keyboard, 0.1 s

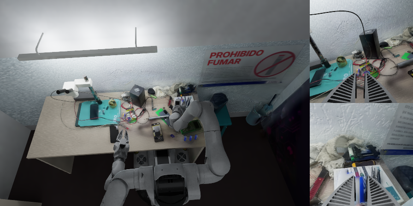R 201 1289 819, 28 52 81, 96 -20 -20, 25. L -251 1183 502, -4 37 93, 96 28 -7, 18. Camera 1367, -2 85 53, 100 2 0

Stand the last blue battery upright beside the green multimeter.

R> f1 x1
